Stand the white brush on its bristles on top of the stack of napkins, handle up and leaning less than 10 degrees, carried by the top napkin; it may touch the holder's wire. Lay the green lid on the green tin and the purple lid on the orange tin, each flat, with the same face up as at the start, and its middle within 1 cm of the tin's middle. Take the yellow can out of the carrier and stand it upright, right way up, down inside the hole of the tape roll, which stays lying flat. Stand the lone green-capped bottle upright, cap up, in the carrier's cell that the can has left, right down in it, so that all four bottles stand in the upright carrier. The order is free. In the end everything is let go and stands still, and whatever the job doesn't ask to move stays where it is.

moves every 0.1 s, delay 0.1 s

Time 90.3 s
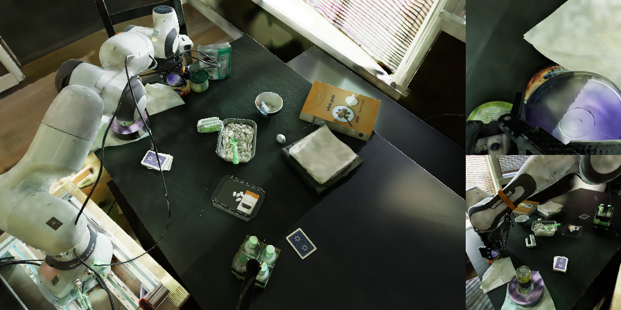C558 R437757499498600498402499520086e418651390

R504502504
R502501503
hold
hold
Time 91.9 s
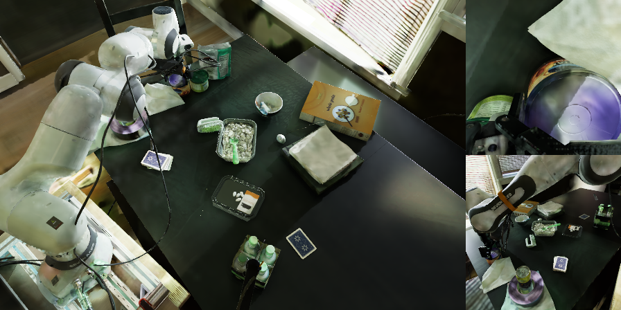C558 R438758501500600500402500520088e417651390

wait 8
R499496496
R498492492
R502482488499494500500
R506471485498489501500
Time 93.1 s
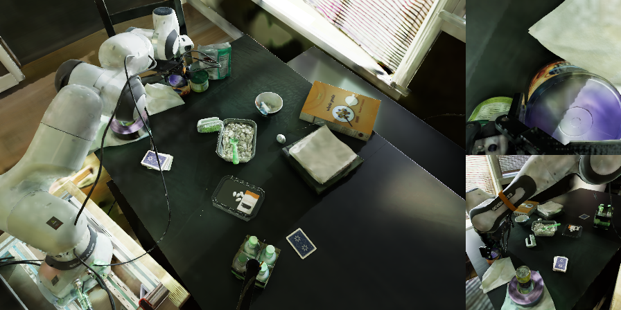C558 R439758500500600500402500520088e418650390

R510469483498482502500
R511472481496478504500
R511479477494474504500
R511484477494473504500
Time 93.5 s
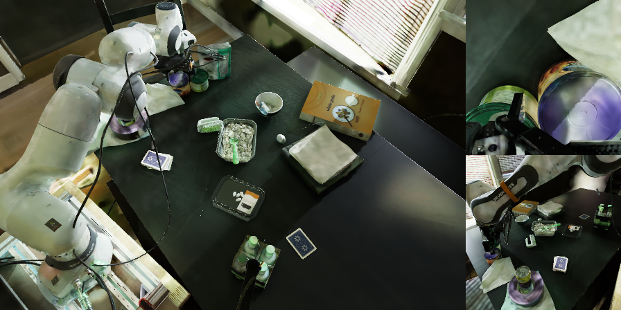C558 R442751498498600500400498503088e420645387

R511488477494472504460
R512489478494472504460
R514490478494471503460
R516489479494471503460
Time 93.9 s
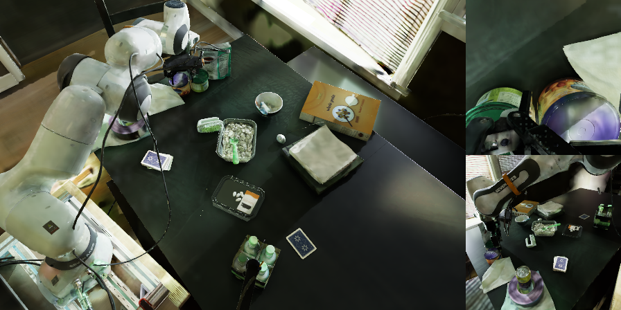C558 R446749492494600495403493476071e424644385

R518490480494471502460
R520490481494471502468
R521491482494471501478
R521492483494471502488
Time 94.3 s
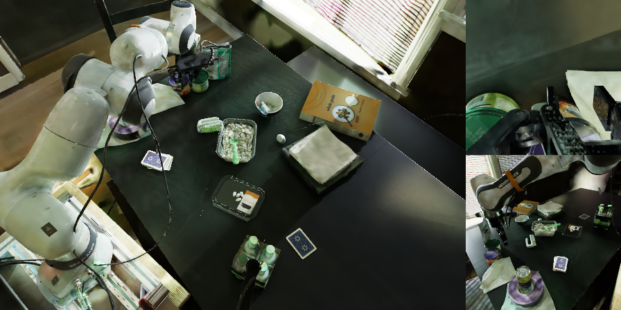C558 R451748486492599489415487449031e426644384

R521494484495472502500
R521496485495472502500
R522498486495472502500
R522499486495472502500
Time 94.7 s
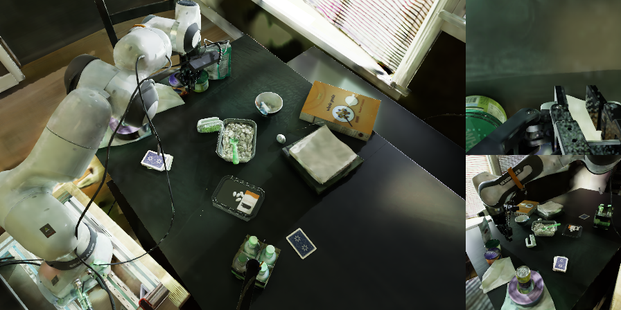C558 R456747481493598483434483427023e428644383

R522500486495472502500
R523501486495472502500
R523501486495472503500
R523501486495472503500
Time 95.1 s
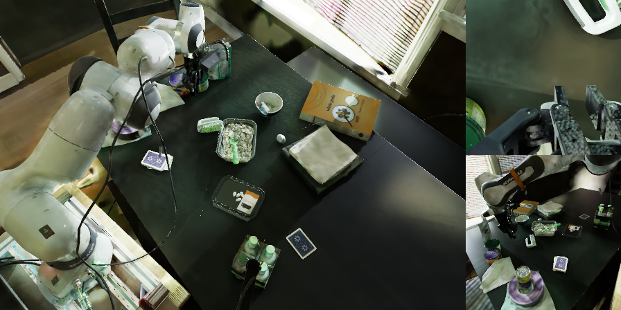C558 R461747476495597478458478412023e430644382

R523502486495472503500
R522503486495473502500
R521504486495473502500
R520505486495474502500
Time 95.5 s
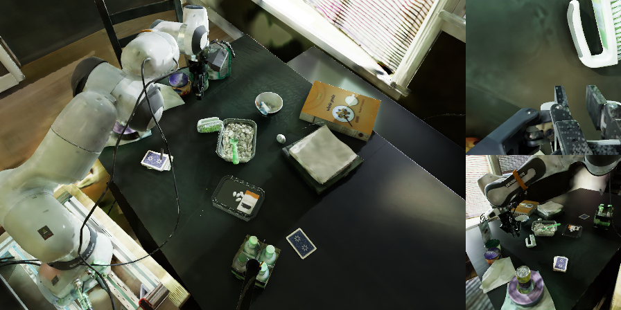C558 R466748472499597474485474405023e432645381

R515504488496480502500
R512504489496486501500
R511504489497491500500
R510504490497493499500
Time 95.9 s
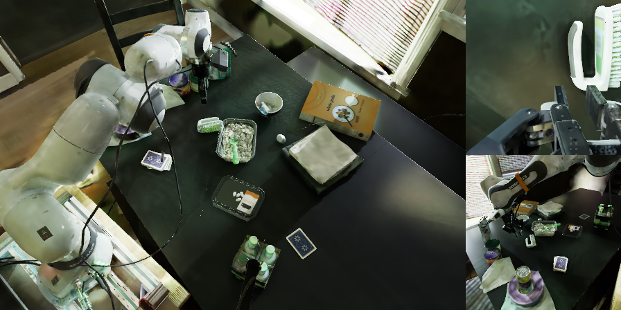C558 R470750469501596472505472404023e433646381

R510504491498494499500
R510504492498494499500
R510504493499495499500
R510504494499495499500
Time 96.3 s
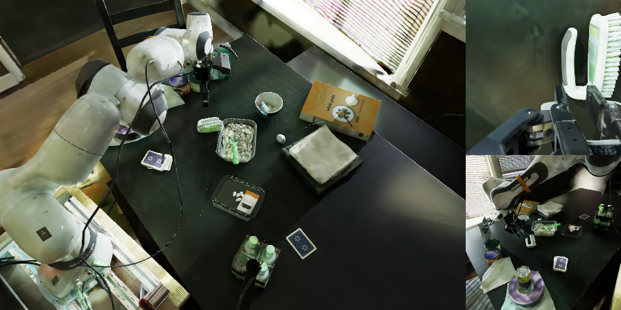C558 R471752467502595470510470405023e434646380

R508502497500496498500
R507501500500497498500
R506500501
R505499502
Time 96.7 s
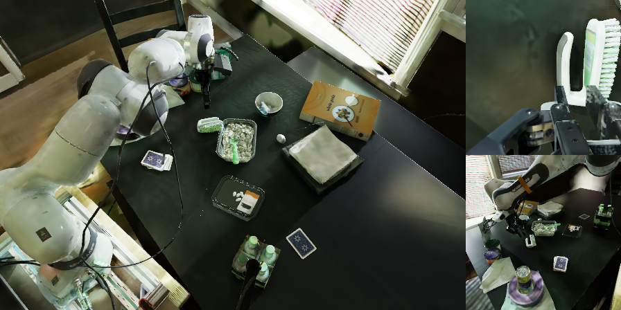C558 R472753465502595469513469406023e434646380

R505499502
R506499502
R504499502
R503500501
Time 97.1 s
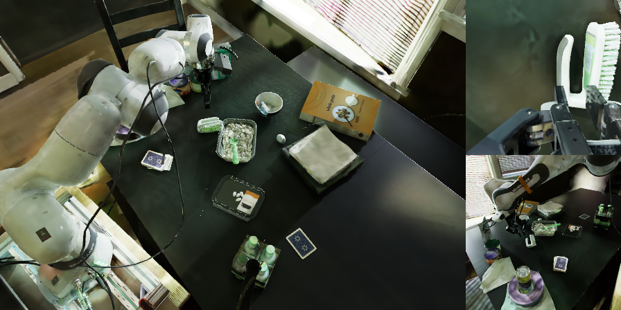C558 R473753465504595469515469406023e435646379

R502501500
hold
hold
hold
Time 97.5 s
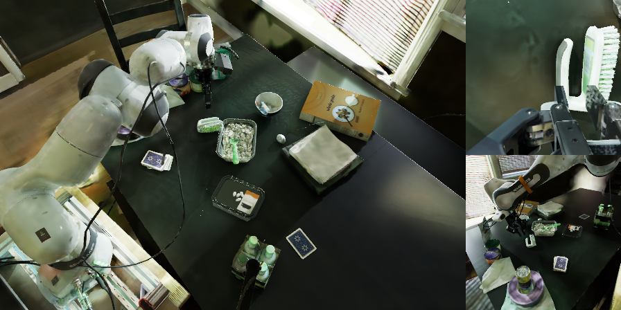C558 R474753465504595469515469406023e435646379

hold
hold
hold
hold
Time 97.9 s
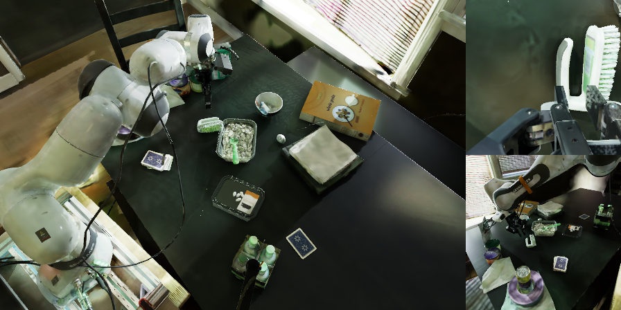C558 R474753465504595469515469406023e435646379

R500507499
R501514496
R501521494
R501525491
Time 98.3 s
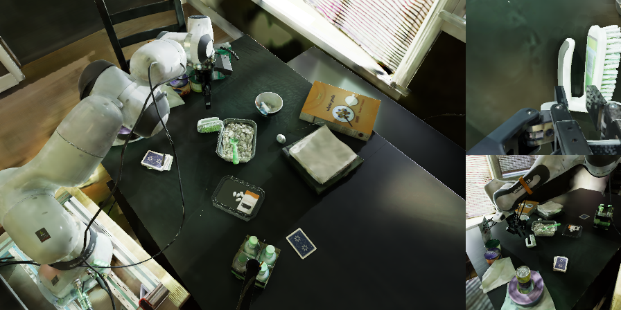C558 R474754465504595469514469406023e435646379

R502525490
R502523489
R503520490
R503517491
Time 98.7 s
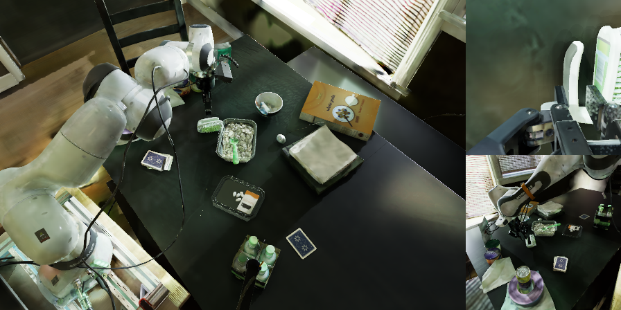C558 R473762463503595470514469406023e437649379

R503514492
R503509493
R504508493
R504508493
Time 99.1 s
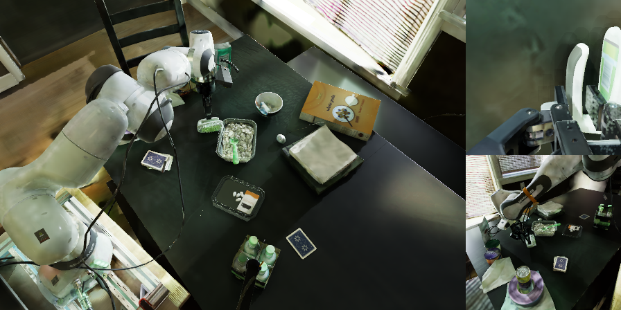C558 R473766462503595470514470406023e437650379

R504509493
R504510493
R504509493
R504506494
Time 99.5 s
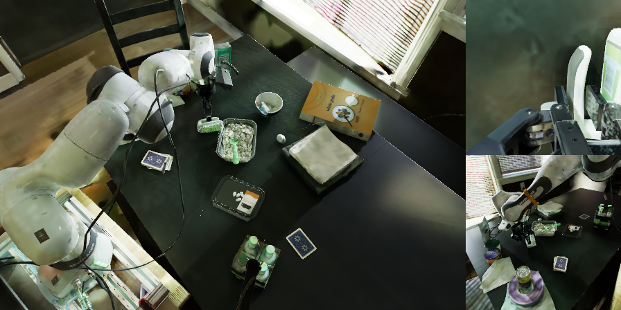C558 R474768461503595470514470406023e438651379

R504504495
R504502495
R504501496
R503501496
R503501496
R503500496
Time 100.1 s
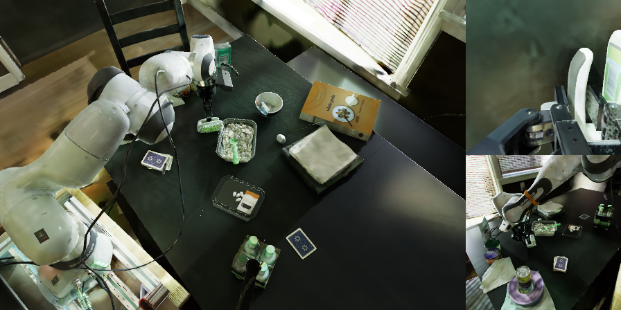C558 R474770461503595470514470406023e438652379

R502499497
R500498498
R499497499
R499497499
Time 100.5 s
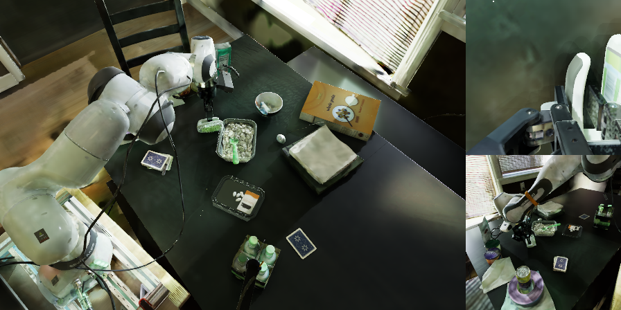C558 R475770460504595469514469406023e438652379

R499497499
R499497500
R500497500
hold
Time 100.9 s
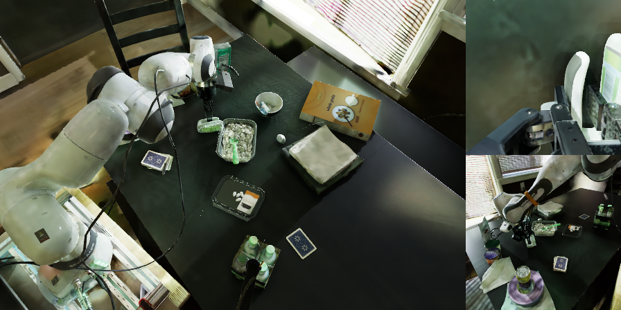C558 R475770460504595469514469406023e438651379

hold
hold
hold
hold
R499501500500500501477
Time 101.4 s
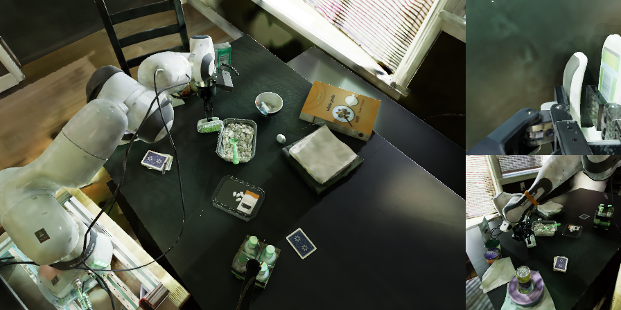C558 R475769460505595469514469406023e438651379

R499501500500500501477
R499501500500500501479
R499501500500500501486
R499501500500500501486
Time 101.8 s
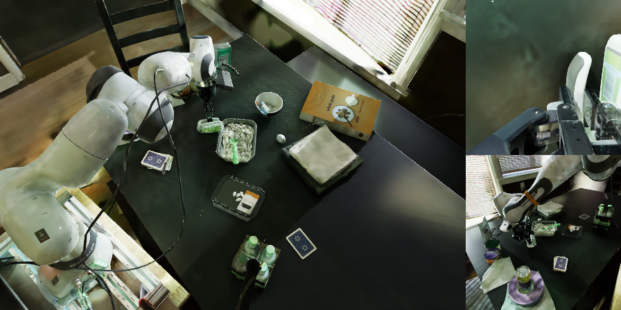C558 R475770460505595469514469406014e438651379

R499501500500500501486
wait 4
R499494502
R498487504
R499473507
R500461510
R511447503
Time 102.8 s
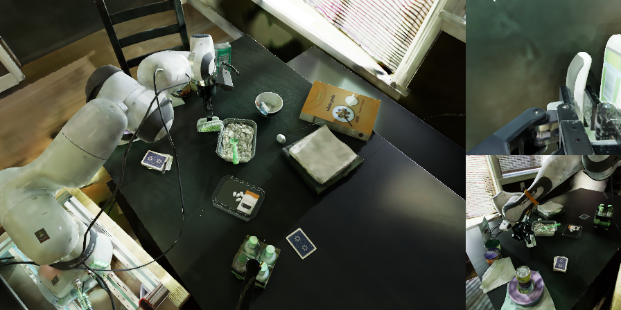C558 R475767460504595470513469406014e437649378

R522438495
R532444487501500499490
R538454480502502497490
R535467478502502497490
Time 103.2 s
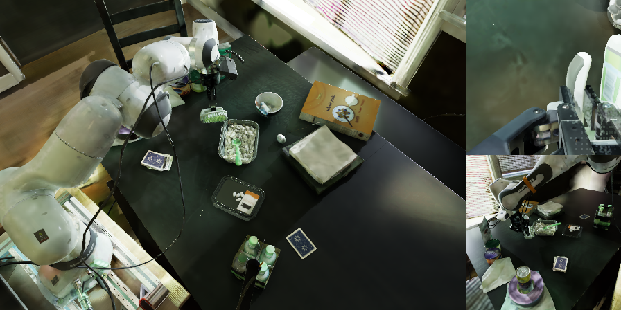C558 R481753461506596471512471405014e438643376

R532476476505506493490
R530481479509509489490
R532482479512513485490
R534481476513515482490
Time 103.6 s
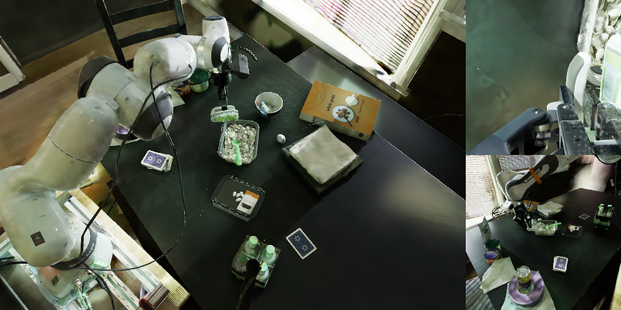C558 R492746456509597477502477403014e440636370

R536480474513516480490
R535480473513516479490
R534480474513516479490
R533480475513516479490
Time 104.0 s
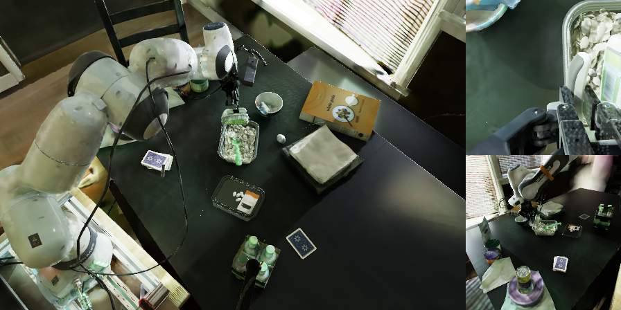C558 R504742451522597488482491402014e440626364

R533480477514516479490
R533480478514515479490
R532481480514515480490
R531481482514515480490
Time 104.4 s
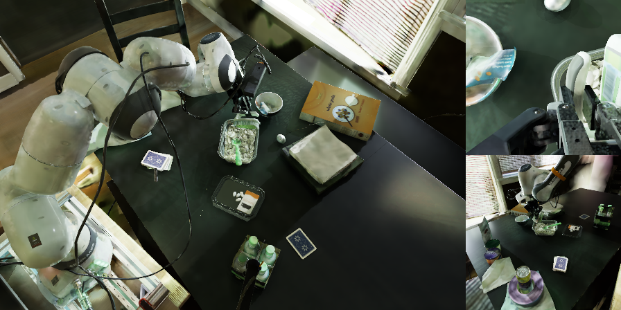C558 R517739444539592495465510407014e439620360

R531481484515515480490
R531481485515515480490
R531481486515515480490
R531482486515515480490
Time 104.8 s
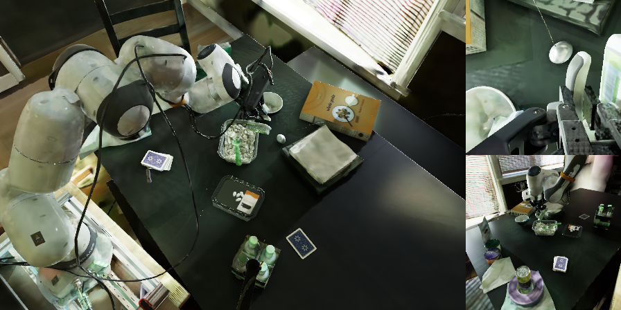C558 R528735437555584499453530417014e436617359

R531482488515515481490
R531483489515514481490
R532484490515514481490
R534485491515514481490
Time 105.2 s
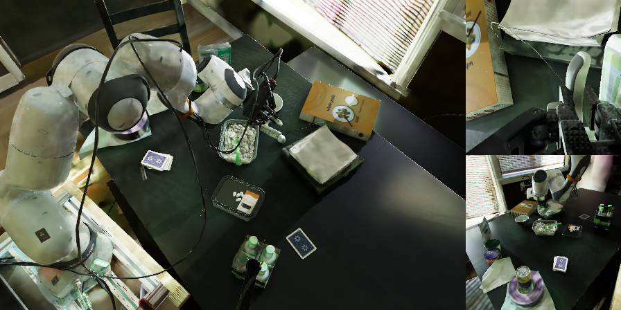C558 R539731430569572499446551433014e434617361

R536488493515513480490
R539489494514514480490
R541490495514514479490
R543490496513514478490
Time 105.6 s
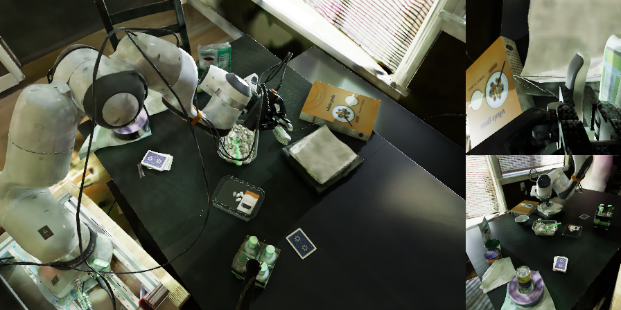C558 R549727423580560496446568451014e433618363

R544491497513514478490
R545492498513514477490
R545494498514514477490
R545495498513513477490
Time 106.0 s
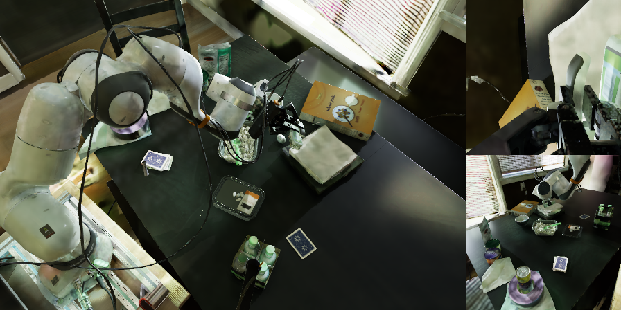C558 R560725416588547487452583472014e435623366

R545498498513513477490
R546500499513513477490
R545505500513513477490
R545510499513513477490
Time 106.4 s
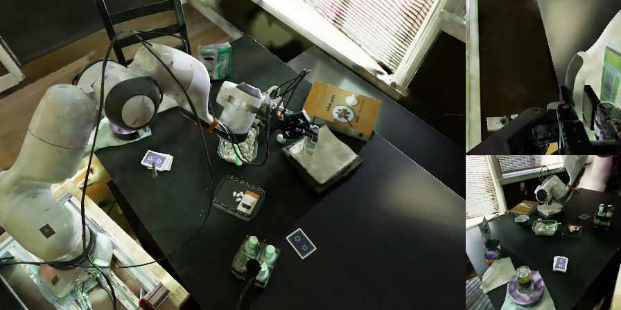C558 R571724410592532476465593492014e438632370

R539519501510510482490
R533524503507506487490
R524520507504502491490
R517519510503500494490
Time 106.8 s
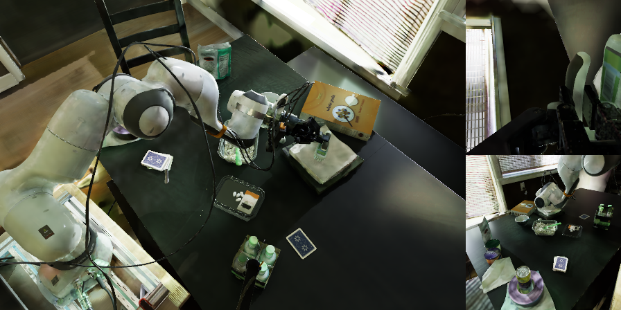C558 R580729406592521468479598504014e443644372

R511517511502500495490
R507516512501499496490
R505514512500499496490
R505513511500499497490
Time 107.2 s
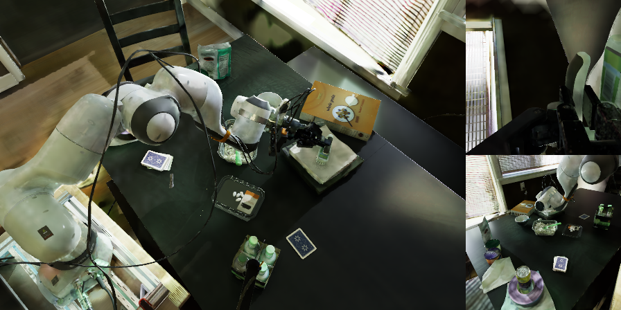C558 R582734406593520468481598505014e445650373

R505511510500500497490
R505509509501500497490
R504510509501500497490
R504511509501499497490
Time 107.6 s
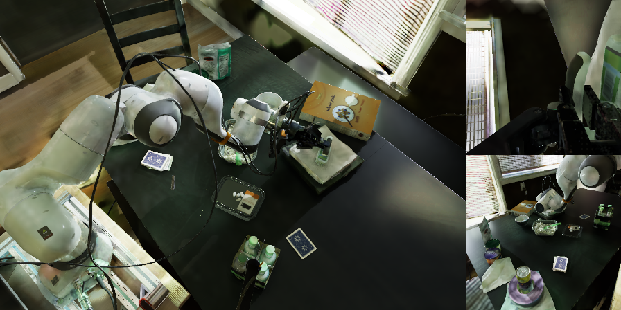C558 R583736407593520468481598505014e445653373

R504510508
R503508508
R503506509
R503506509
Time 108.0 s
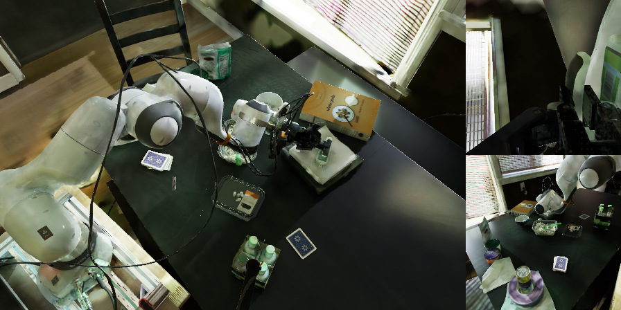C558 R583738407593519468481598506014e445654373

R503505509
R503505508
R502505508
R501505506
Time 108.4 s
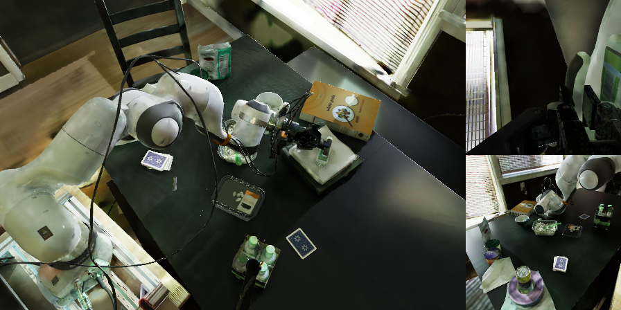C558 R583738407593518468483598506014e446656373

R501504505
R500504504
R500503502
R499503501
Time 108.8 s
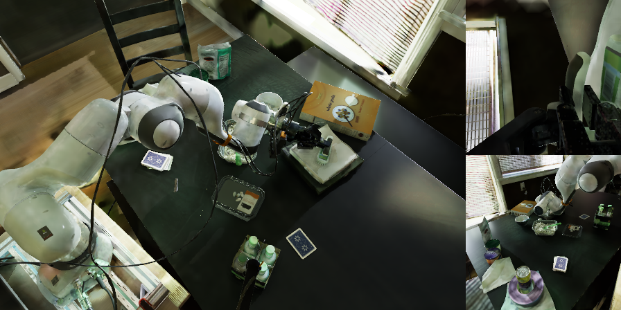C558 R584739408593517468484599506014e446658373

R499503501
R498503500
R498503500
R498502500
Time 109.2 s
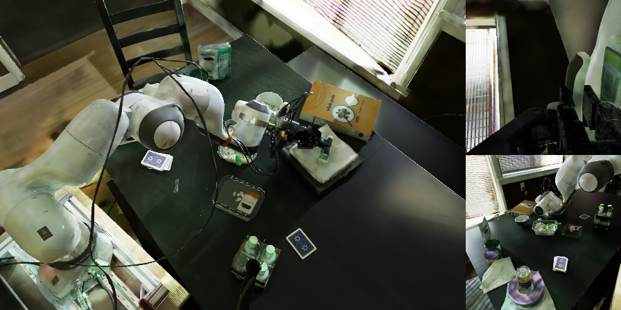C558 R584739409594517469484599506014e446658373

R498502500
R498502500
R498502499
R498502499
R498502499
R498502499500500501514
R498502499500500501510
R498502499500500501510
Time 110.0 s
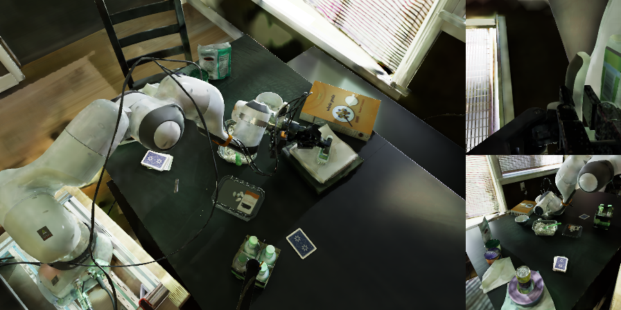C558 R584739409594517469484599506018e446658373

hold
R501497498
R501497498
R501497498
R501497498
R501497498
R501497499
R501497499
R500497499
R500497499
R500497499
R500498499
R500498500
R500498500
R500498500
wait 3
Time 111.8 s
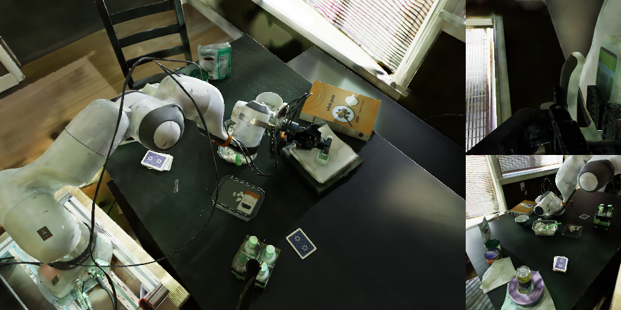C558 R584740409593518469483598506024e446658373

hold
R500496501
R500494501
R500494501
R500495501
R500496501
R499498501
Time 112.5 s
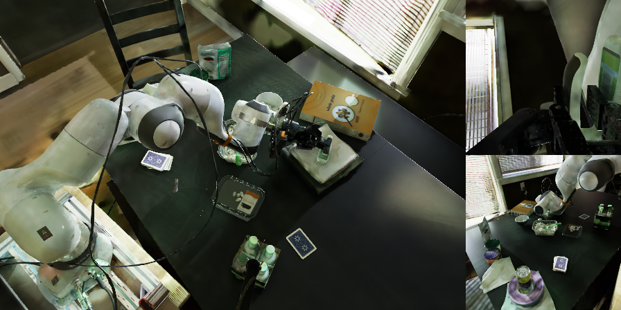C558 R584739408593518469483598506024e446657373

R499498501
hold
hold
hold
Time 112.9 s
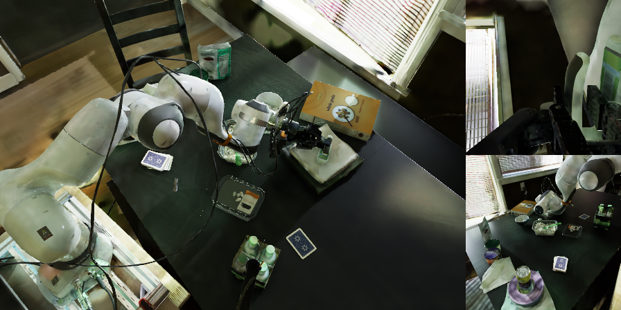C558 R584738409593518469484598506024e446656373

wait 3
R499499500
R498498501
R493498503
R488497505
R479497507
R473496508
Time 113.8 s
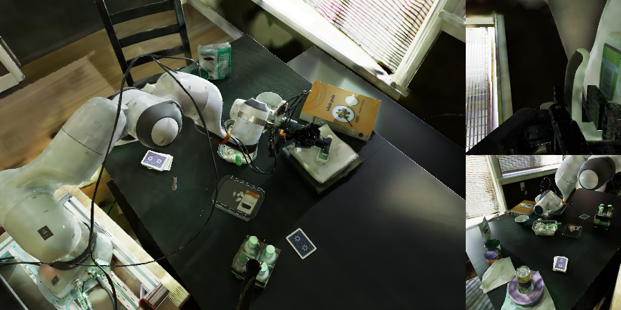C558 R582738410594518470483598505024e445655374

R468489508
R466482507
R465476506501503498500
R464473504501503497500
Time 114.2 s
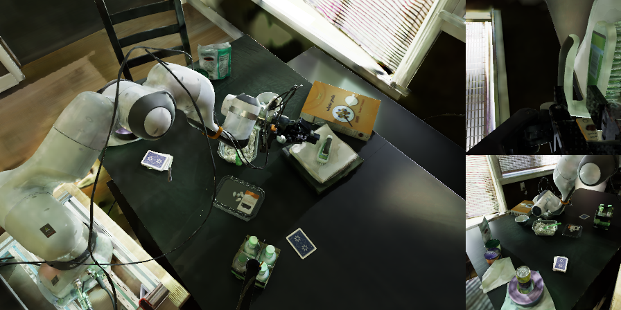C558 R574736414594519471481598504024e440649376

R473479500501503497500
R483486496501503497500
R492493493501503498500
R498496492501503498500
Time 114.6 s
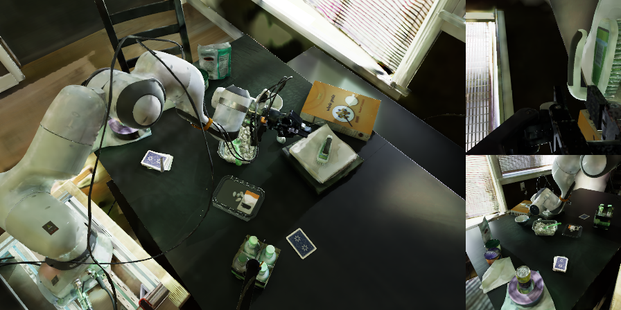C558 R566731416594519470481598504024e436642378

R500497494501502497500
R500497496502502497500
R500497498502501497500
R500497500
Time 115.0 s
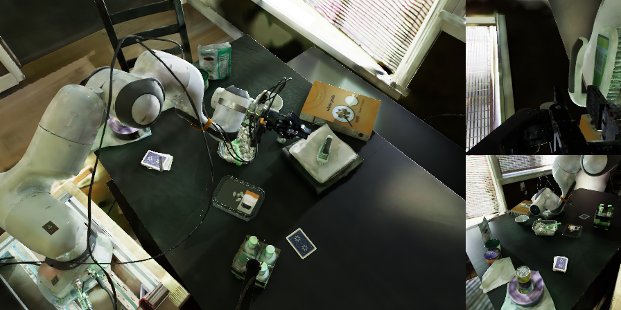C558 R566731415593519469482598505024e435642377

R500498502
R500499503
R500499503
R500500503
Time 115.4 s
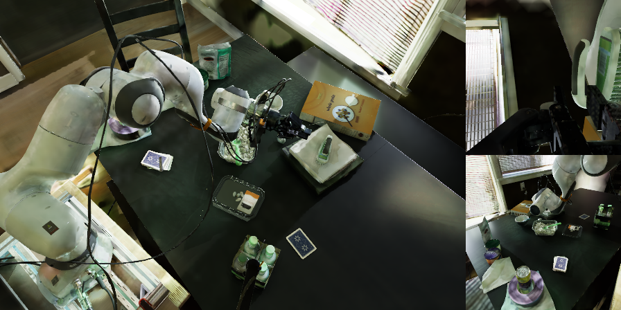C558 R566730414593518468483598506024e435642377

R500500502
hold
hold
hold
